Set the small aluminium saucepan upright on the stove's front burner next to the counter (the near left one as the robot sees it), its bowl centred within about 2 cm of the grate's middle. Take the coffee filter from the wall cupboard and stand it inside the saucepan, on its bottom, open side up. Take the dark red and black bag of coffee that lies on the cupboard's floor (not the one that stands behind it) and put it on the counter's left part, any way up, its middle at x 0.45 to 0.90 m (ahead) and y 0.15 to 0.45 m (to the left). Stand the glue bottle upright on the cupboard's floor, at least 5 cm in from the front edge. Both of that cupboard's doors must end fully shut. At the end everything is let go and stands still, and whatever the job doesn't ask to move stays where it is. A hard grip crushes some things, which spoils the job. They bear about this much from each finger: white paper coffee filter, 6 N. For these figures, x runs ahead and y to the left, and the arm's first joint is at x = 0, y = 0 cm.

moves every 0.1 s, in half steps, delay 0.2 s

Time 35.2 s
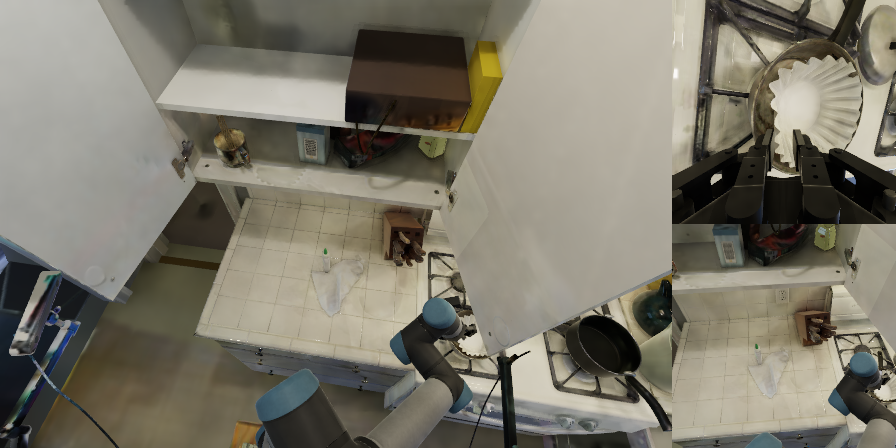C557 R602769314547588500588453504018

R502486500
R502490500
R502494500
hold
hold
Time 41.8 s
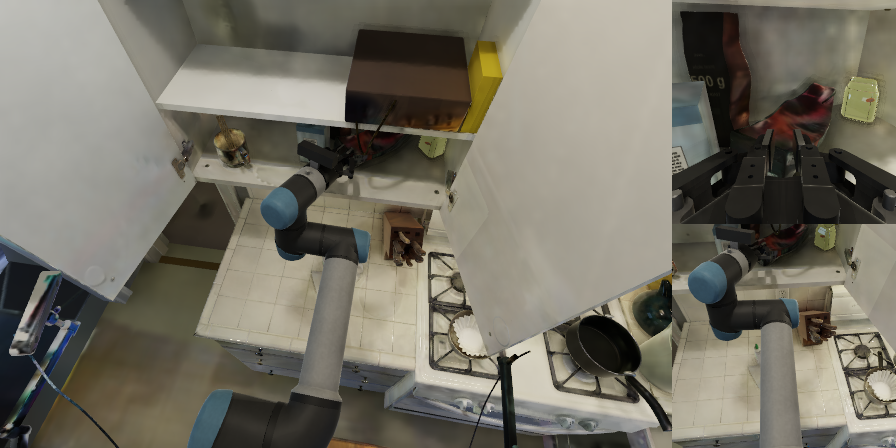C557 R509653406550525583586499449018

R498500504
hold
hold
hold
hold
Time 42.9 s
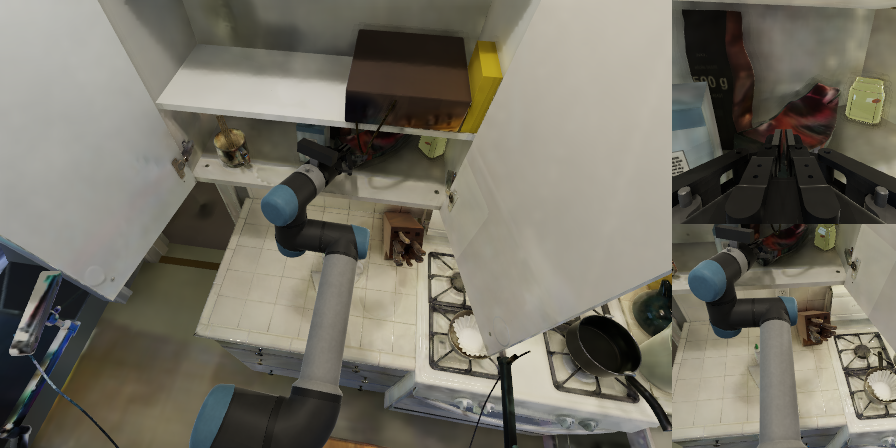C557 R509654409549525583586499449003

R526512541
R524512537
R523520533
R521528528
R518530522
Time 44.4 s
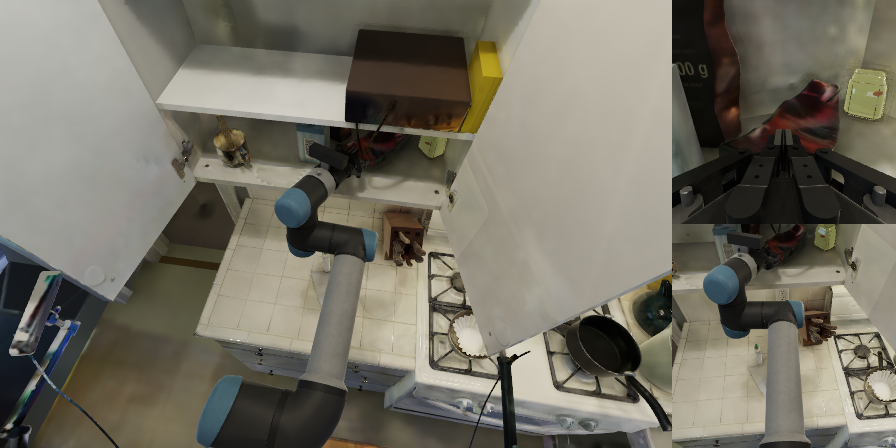C557 R515660411549524583586499449001

R503498450
R503498448
R504498446
R504498446
R504500446
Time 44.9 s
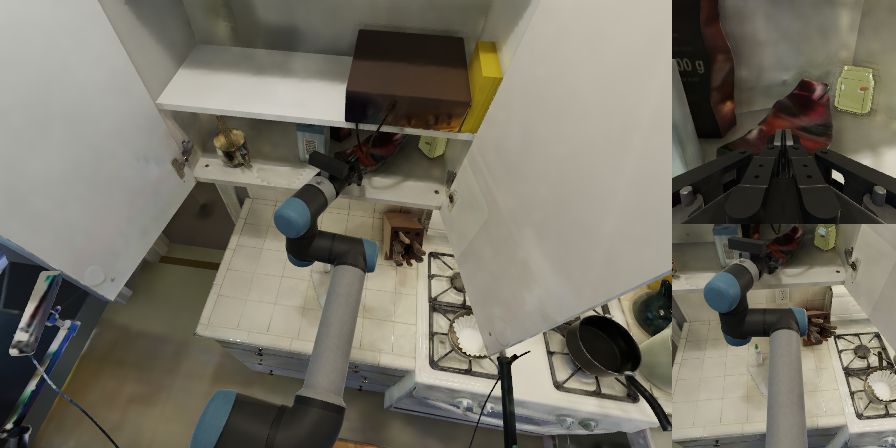C557 R515660404549524583586499449001

R503498452
R504486464
R502474476
R502464484
R501458490
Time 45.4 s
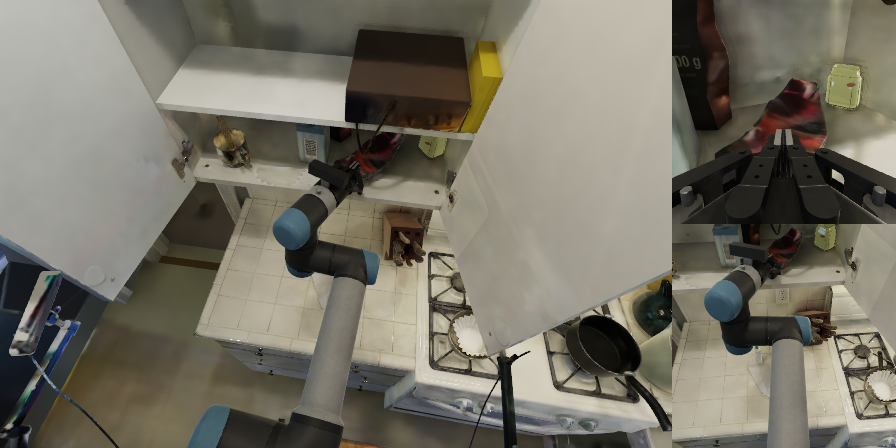C557 R515660397549524583586499449001

R491464491500512500527
R481474492502526500527
R477484494502530500527
R468494495500538500540
R464500496500542500540
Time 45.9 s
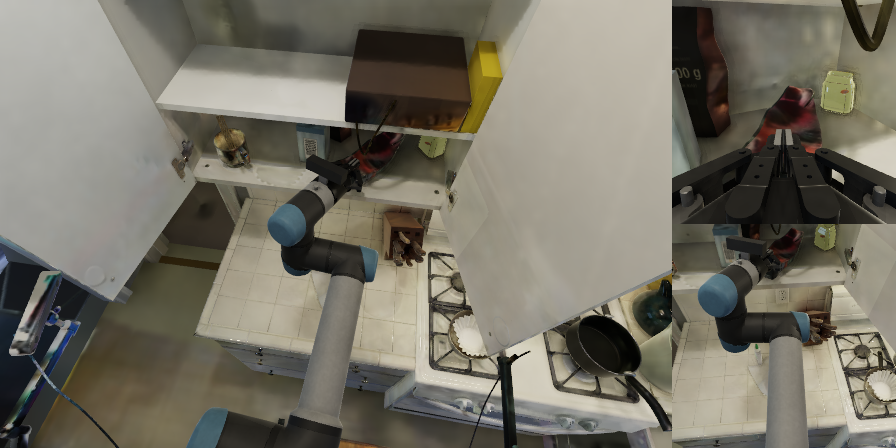C557 R515655396553525581584499446008

R466502496500538500529
R464502496500540500540
R464504498500538500540
R466504498500538500532
R468508495500530500528
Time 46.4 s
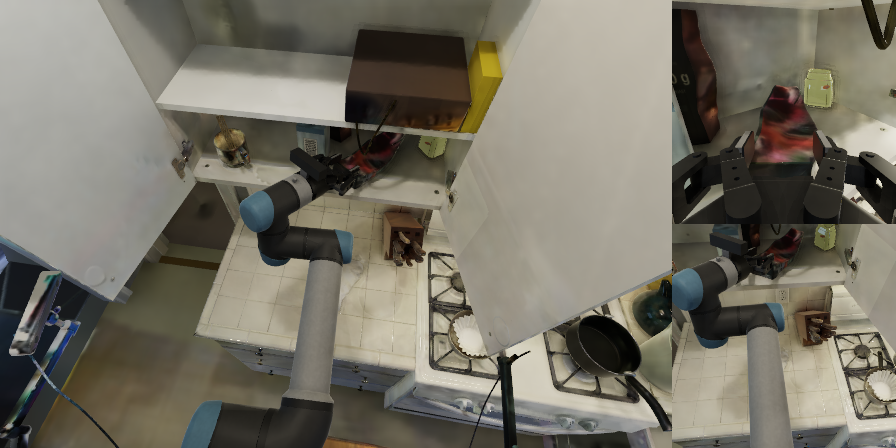C557 R510655396568524569571500430055

R473512493500520500518
R477516492500512500507
R481516490
R483516490
R487518491
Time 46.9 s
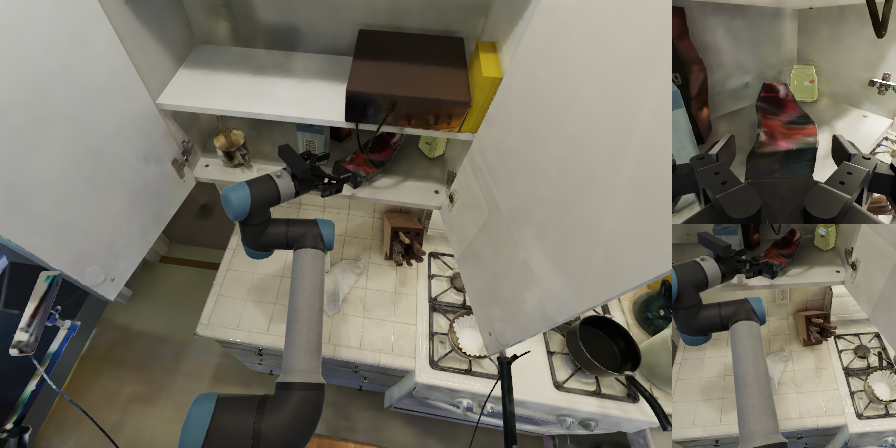C557 R505656395577524559561500420084

R487516491
R489512491
R489508489
R491506489
R491504489
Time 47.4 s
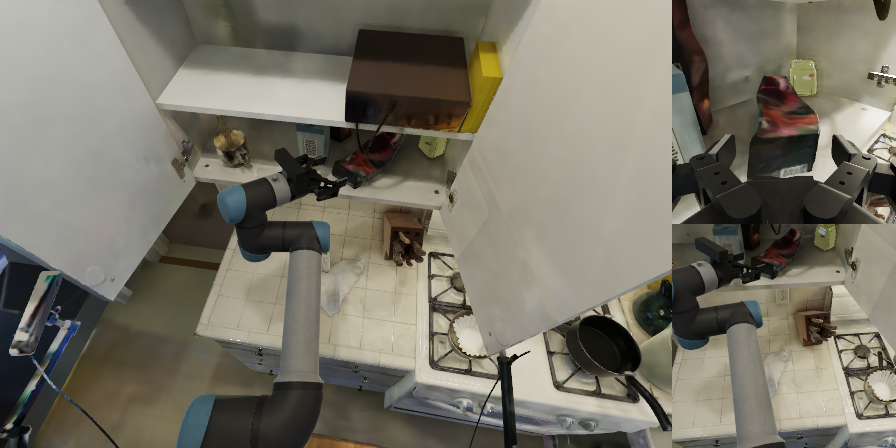C557 R503659394578524558560500420084

R493504489
R493502489
R495500489
R495500489
R495500491
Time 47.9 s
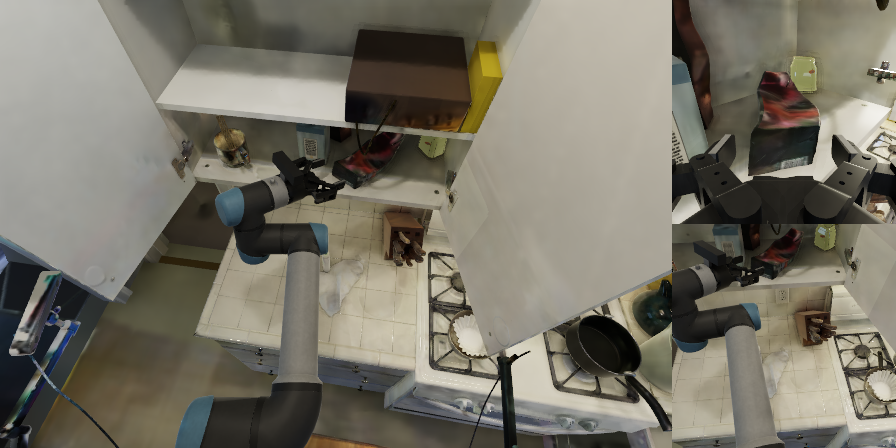C557 R502661394578525558560500420084

R495500491
R495500491
R495500491
R495498489
R495498489
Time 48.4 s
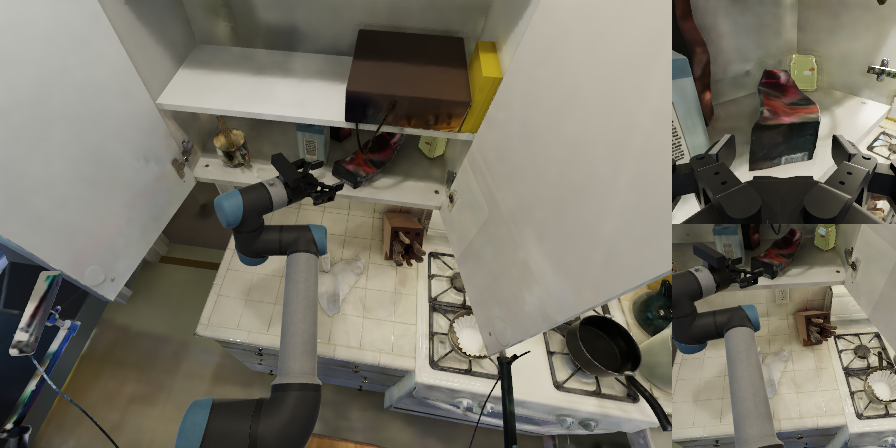C557 R501662393578525558560500420084

R495498489
R495498489
R497498492
R497496492
R499496494
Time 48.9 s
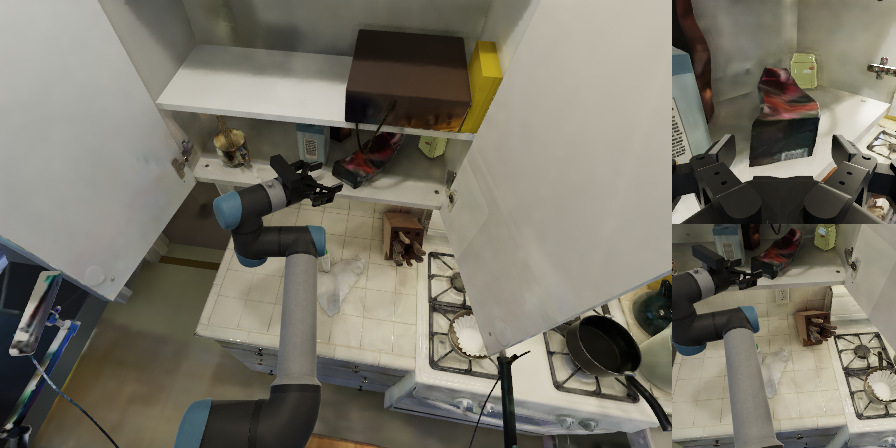C557 R500662393578525558560500420084

R499494494
R501494494
R500496496
hold
hold
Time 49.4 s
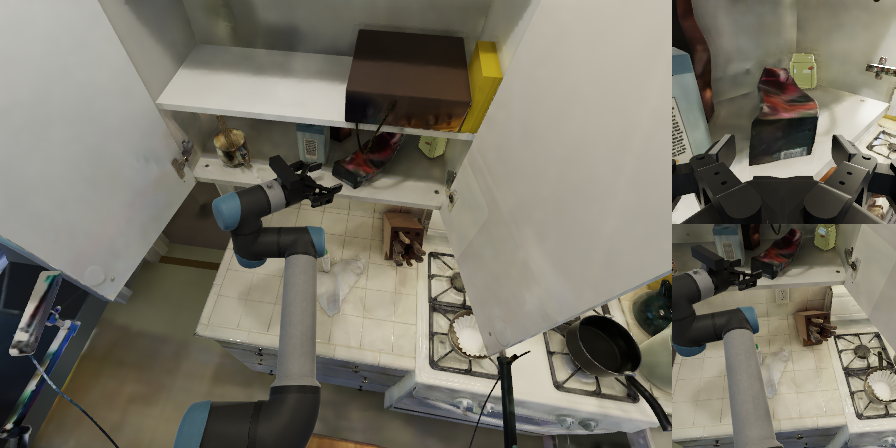C557 R500662392578524558560500420084

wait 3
R501502512500506500500
R499502524498512500500
R499502524498512500500
R507510527498510500500
R517518528
R525524527
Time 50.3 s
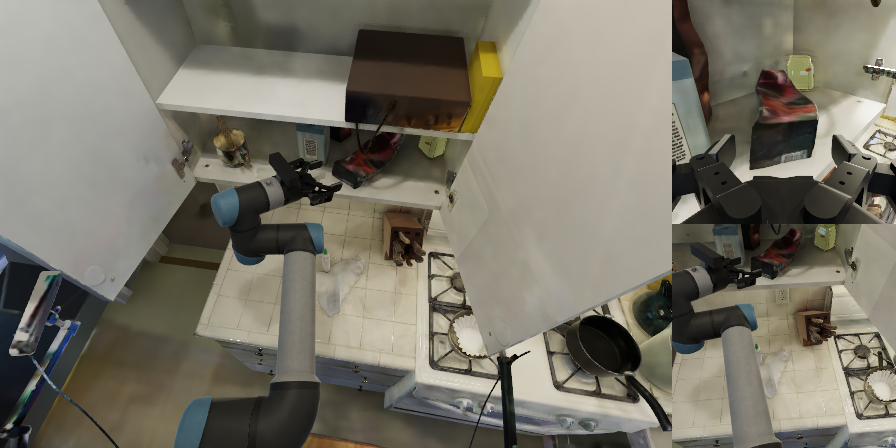C557 R500661393580524555557500418084

R531528527
R535530528
R535530528
R538526524
R542522520
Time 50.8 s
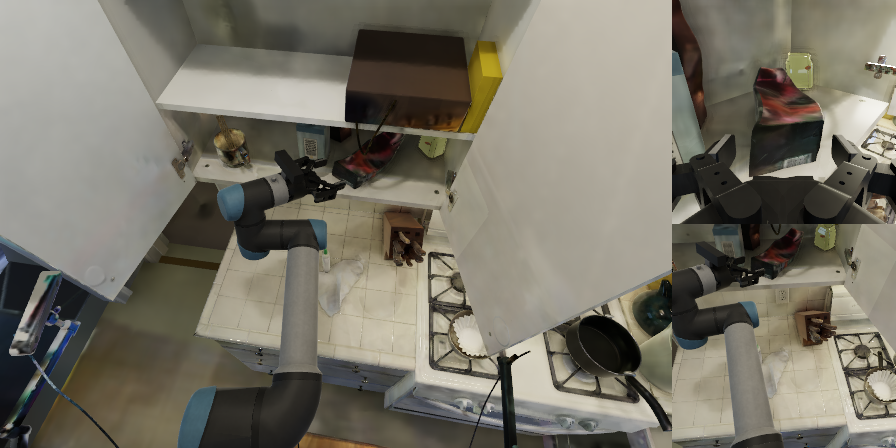C557 R504664396581524554555500417084

R545520517
R539516512
R539516516
R536514520
R536514524
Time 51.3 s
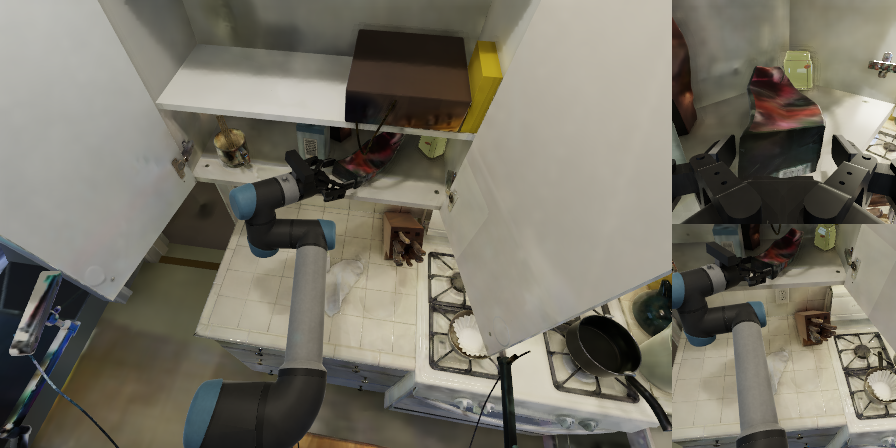C557 R509665398581524554555500417084

R534512524
R532510523
R530510523
R524508519
R520508518
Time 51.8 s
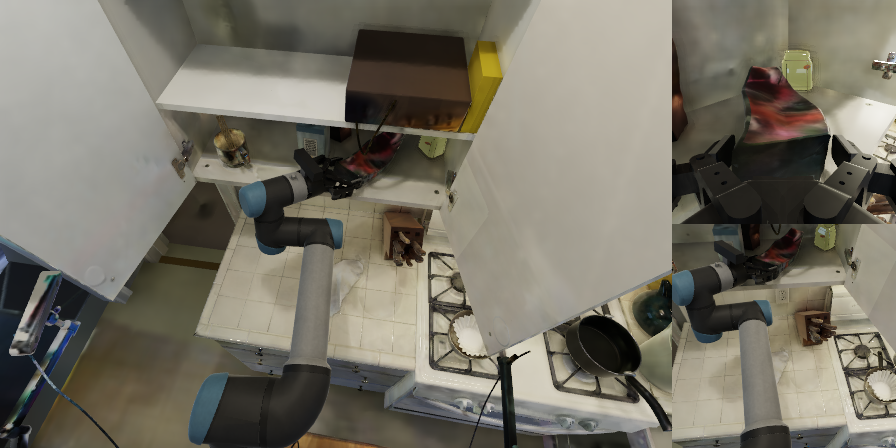C557 R514666400581524554555500417084

R518508516
R513508513
R509508511
R507506509500500500460
R505506507500500500460
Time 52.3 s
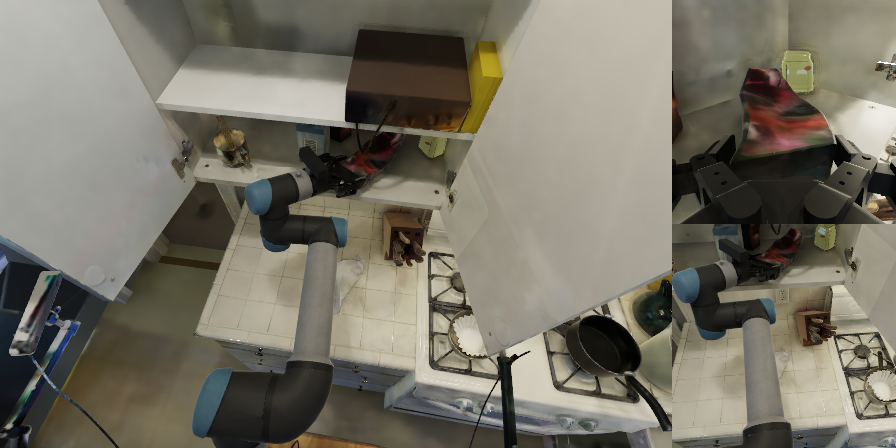C557 R517666402581524554555500417084

R503506506500500500460
R502504504
R502506504498500500460
R500506502498498500460
R500506502498498500460
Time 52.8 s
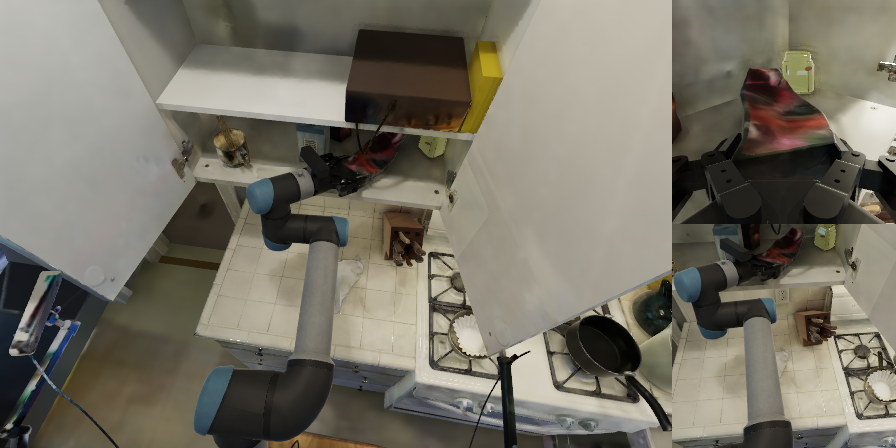C557 R518667403581524554555500417073

R500506500
R498506500
R498506500
R498506500
R498492500
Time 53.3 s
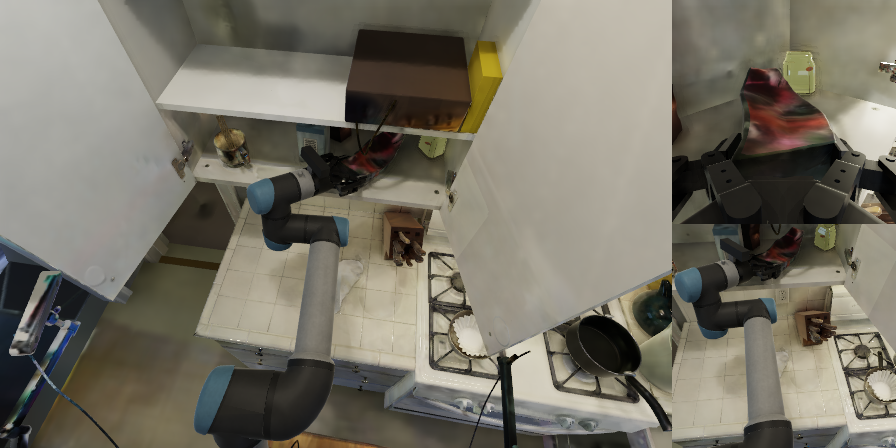C557 R518667403581524554556500417073

R498482500
R498470500
R498458498
R498464498
R498472498
R498482496
